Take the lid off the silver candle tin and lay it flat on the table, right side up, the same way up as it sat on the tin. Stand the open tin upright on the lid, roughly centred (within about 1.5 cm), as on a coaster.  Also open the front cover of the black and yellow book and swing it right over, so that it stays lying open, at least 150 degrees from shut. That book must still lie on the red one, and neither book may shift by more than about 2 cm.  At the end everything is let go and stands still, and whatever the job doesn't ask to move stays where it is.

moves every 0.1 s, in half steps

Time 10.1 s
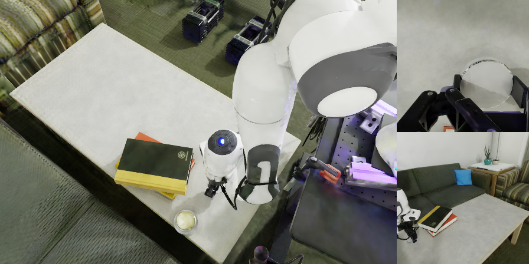C562 R516744325501600501456501410064e547575323

R477566494
R476548496
R478536497
R481524495
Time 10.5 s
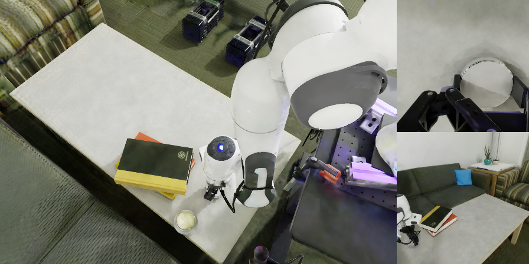C562 R515751325501600501456501410063e547583323

R483516496
R484510496
R484506496
R486504497
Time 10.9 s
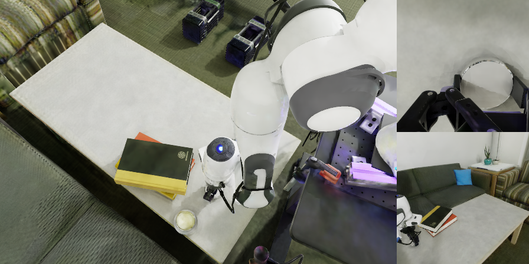C562 R514752325500600501456501410063e547584323

R486504497
R491504496
R495504497
hold
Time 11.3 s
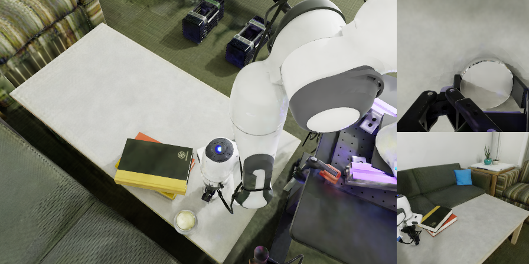C562 R513752325499600501457500410063e547585323

hold
hold
hold
hold
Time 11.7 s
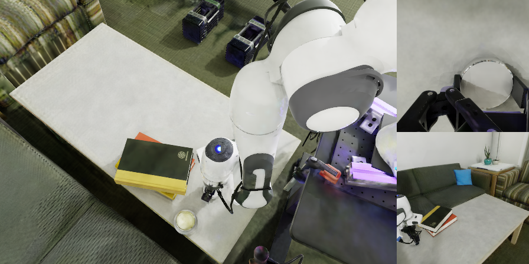C562 R512752325499600500457500410063e547585324

hold
hold
hold
hold
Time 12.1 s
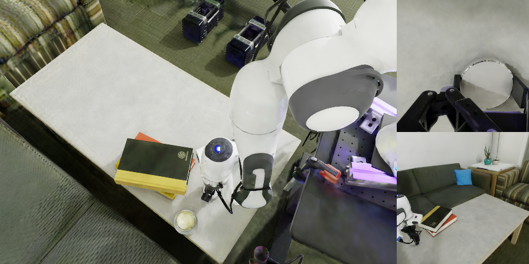C562 R512752325499600500457500410063e547585324

R504500501500500498526
R504500501500500498526
R504500501500500498526
R500500500500500500519
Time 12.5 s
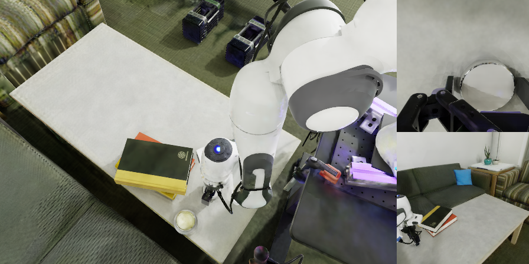C562 R513753325500600500457500410083e547585324

R498498500500500500510
R496496499
R498496500
hold
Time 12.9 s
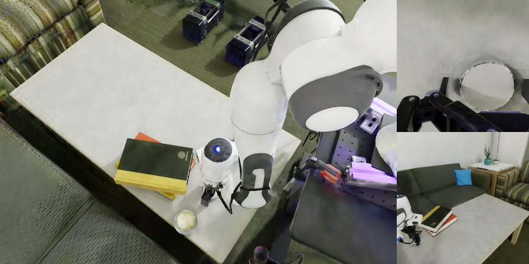C562 R513753325500600500457500410089e547585324

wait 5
R500486500
R500476500
R500444500
R502414500
R502374492
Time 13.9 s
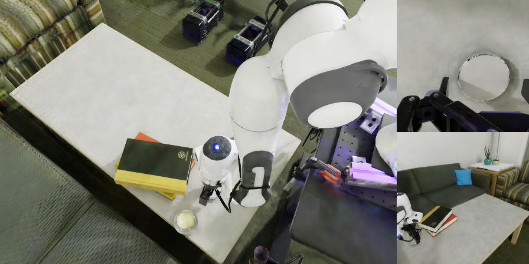C562 R511748325499600500457500410089e547581324

R500344484
R478360447
R455388413
R437428386
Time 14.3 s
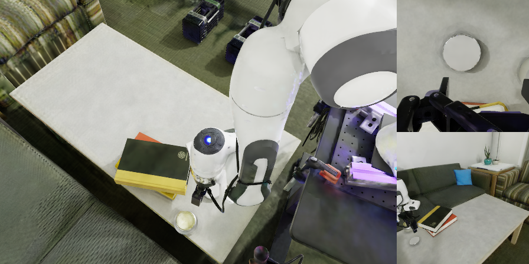C562 R504731318499600499457499410089e548566320

R424462371
R426488381
R425502400
R439510436
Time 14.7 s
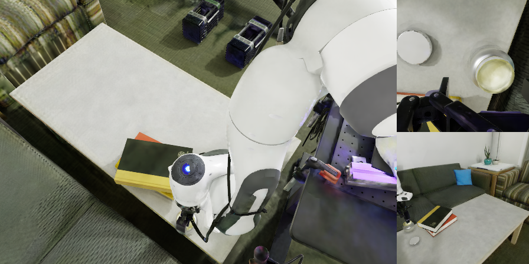C562 R494726299501600499458499409089e549563310

R451516464
R470520487
R482520500
R489518503
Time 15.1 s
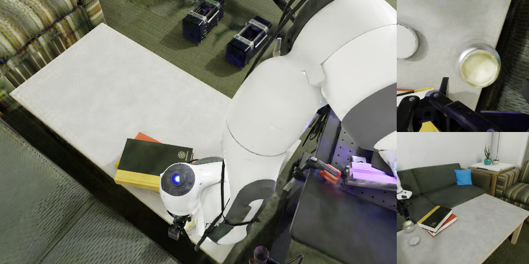C562 R490726296501600499458500409089e549566307

R493516502
R494512499
R494512499
R496510499
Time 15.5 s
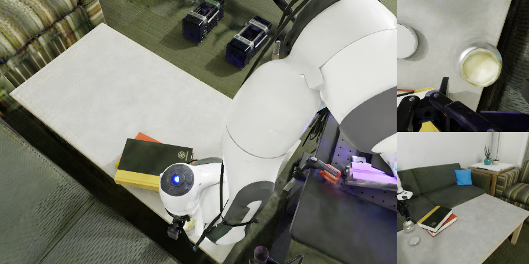C562 R490727296501600500456500410089e549567306

R497508497
R498504500
hold
hold
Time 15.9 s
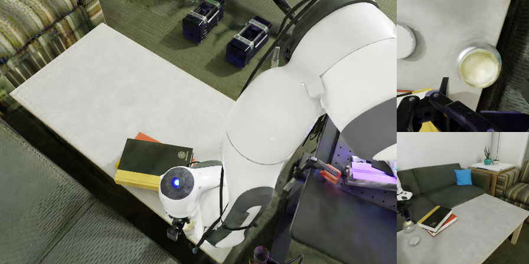C562 R489728296500600500456501410089e549568305

hold
hold
hold
hold
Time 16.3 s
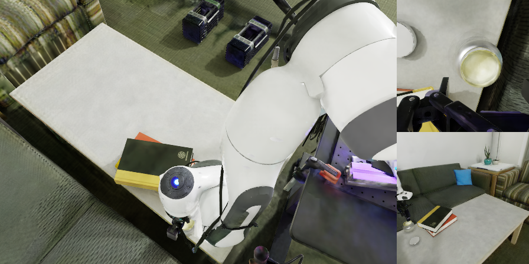C562 R489728296500600501457501410089e549568305

hold
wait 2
R502512499
R502526499
R502552499
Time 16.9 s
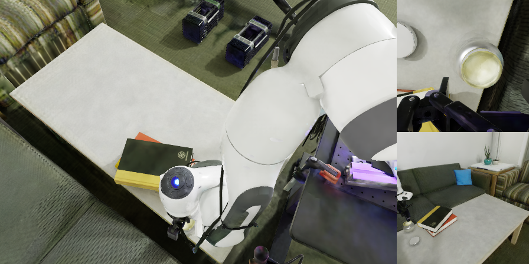C562 R490729296501600501457501410089e549569305

R500568498
R497576497
R493560496
R489554495
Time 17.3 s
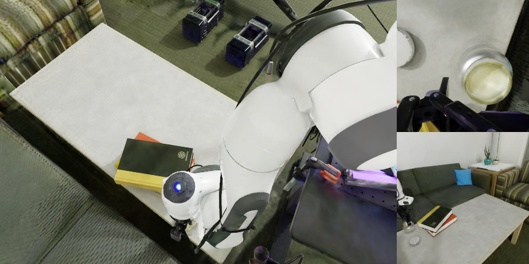C562 R491738296502600501457502410089e549576305

R487546495
R487540495
R489538495
R489534495
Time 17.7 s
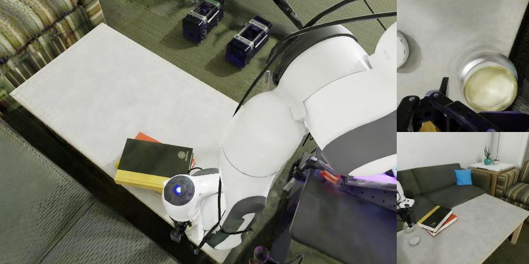C562 R491742296502600501457502410089e549581305

R491528496
R491526496
R491526496
R493528496
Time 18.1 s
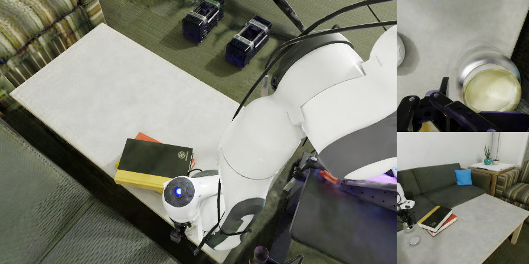C562 R490745296501600501457502410089e549584305

R493524496
R493518494
R493514494
R493510494
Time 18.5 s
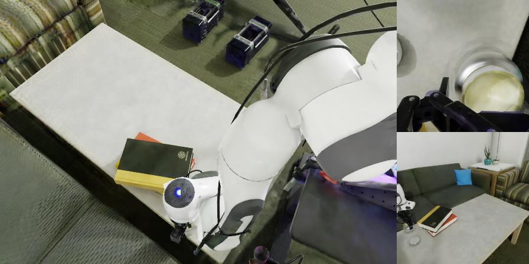C562 R490747296501600501457501410089e549586305

R495508495
R497508495
R497506497
R499506498
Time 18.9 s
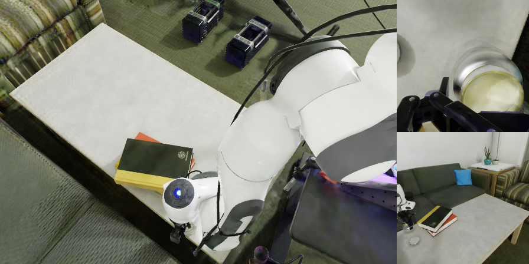C562 R490747296501600501457501410089e549587305

R499502498
hold
hold
hold
hold
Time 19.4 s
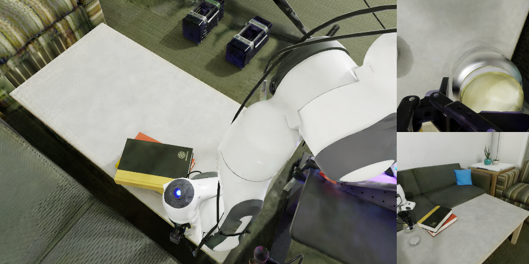C562 R490748296501600500457501410089e549587305

R498500500500500502460
R498500500500500502460
R500500500500500502460
R502500500500500500460
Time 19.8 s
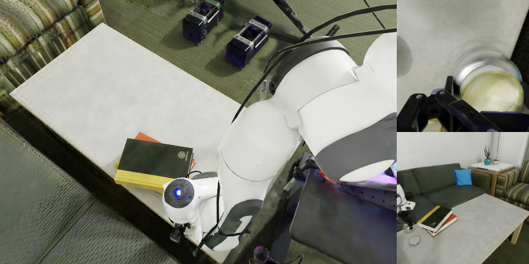C562 R489748296501600500457500410080e549587305

R502500500500500500460
R502500500500500500460
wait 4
R502488500
R502478500
R502448500
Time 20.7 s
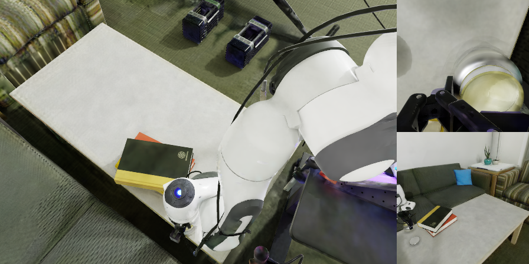C562 R489748296500600500457500410080e549587305

R502418500
R504388501
R506364501
R515356508
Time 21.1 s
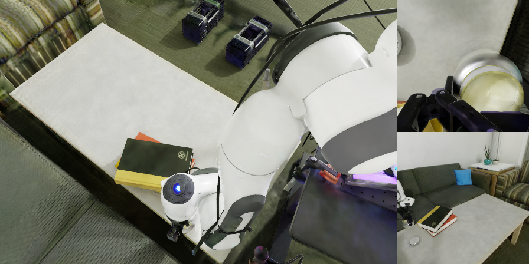C562 R487738296498600500457499410080e549578306

R527356515501498496490
R559386547501484494490
R584414578501470494490
R598442598501462494490
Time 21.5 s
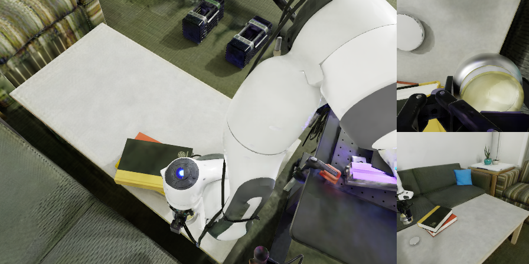C562 R491726301498600500465499406080e549565308

R599460602501460496490
R580466579501468496490
R560466551500476498490
R534464521500486498490
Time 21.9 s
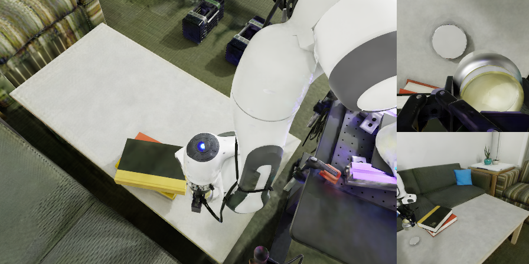C562 R502726314500600500479500402080e549561317

R516462502500490498490
R508464494
R503466495
R502468500
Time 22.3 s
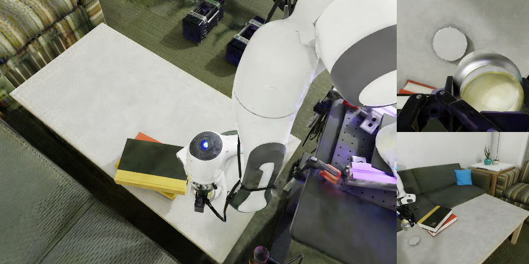C562 R503725314499600499481499402080e549559318

R503470503
R503472503
R505478505
R507488506
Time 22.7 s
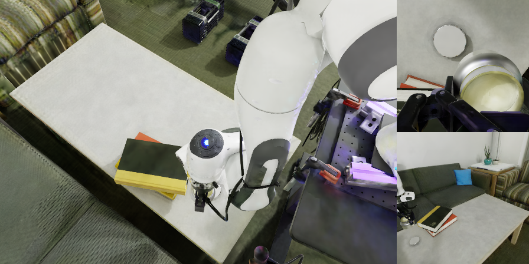C562 R503721313499600499483499401080e550556318

R507496506
R503502505
R500506502
R498506500
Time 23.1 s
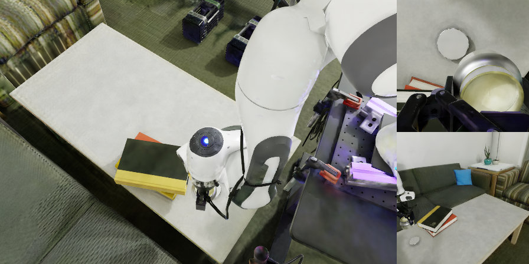C562 R504721314500600500482500402080e550555318

R496506499
R494506499
R494506499
R494506499
R494506499
R494506499
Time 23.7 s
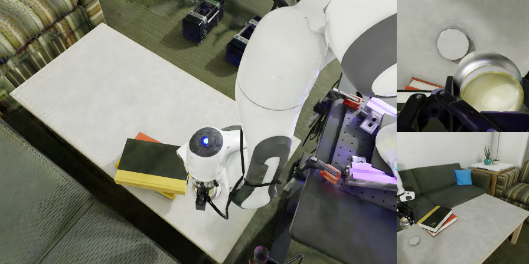C562 R504721314501600500482500402080e550555318

R496506499
R497506497
R498506500
R500506500
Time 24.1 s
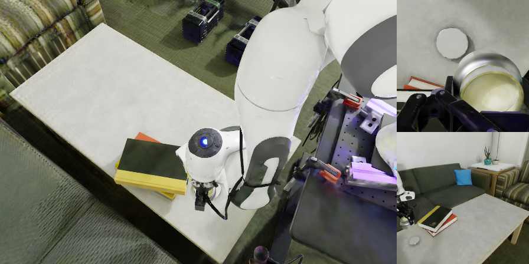C562 R504721314500600500482500402080e550556318

R500504500
hold
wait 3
R506502510
R514506518
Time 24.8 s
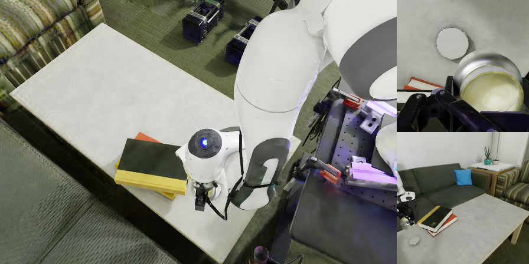C562 R504722314501600500482500402080e550556318

R532516539
R546526556
R546522550
R541538545
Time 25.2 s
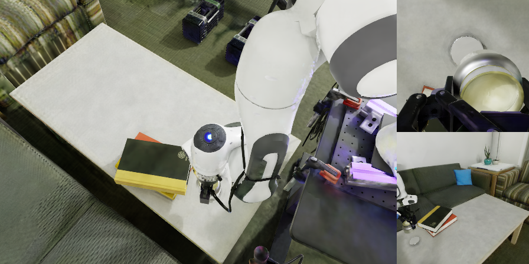C562 R509725321502600502480502402080e549559320

R534550537497496505490
R523540522497496505490
R512550511497496505490
R500552502497496505490
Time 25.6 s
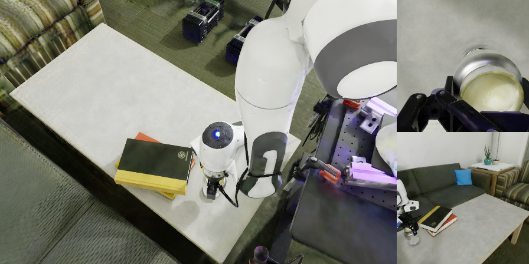C562 R514732325503600502479502402080e548564323

R492552498497494505490
R490542498496494507490
R490540498496494507490
R490534498497496505490
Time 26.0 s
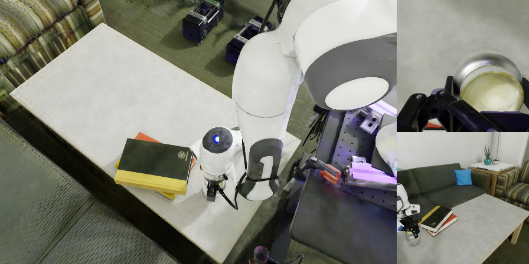C562 R513738325503600502480502402080e547570323

R492530498497496505490
R492528498497496505490
R492526498497496505490
R494518499497496505490
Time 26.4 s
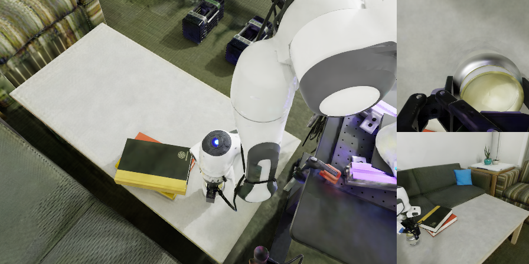C562 R513741325503600502480502402080e547573323

R494518499497496505490
R494518499497496505490
R494518499497496505490
R494514499497496505490
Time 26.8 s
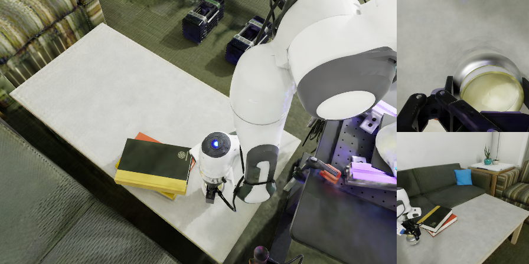C562 R513743325503600502480502402080e547575323

R496510499497496505490
R496506499497496505490
R496502499497496505490
R496502499497496505490
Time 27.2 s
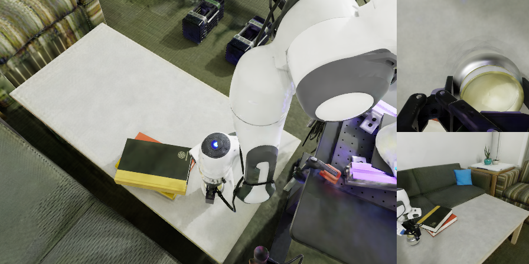C562 R513744325502600502480502402080e547576323

R499502498497496505490
R499502498497498503490
hold
R505502497
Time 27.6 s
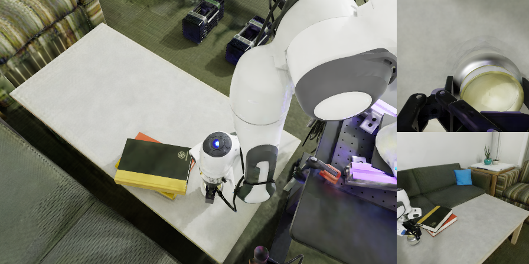C562 R512744325500600501482501402080e547577324

R505502497
R505502497
R505502497
R505502497
